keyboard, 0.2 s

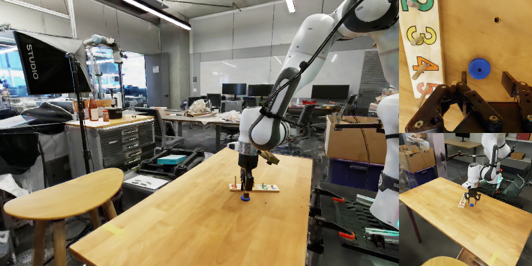R 183 410 754, -5 100 -1, -5 -1 -100, 55. Camera 445, 0 21 98, 100 0 0

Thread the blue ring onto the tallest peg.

> f5 x1
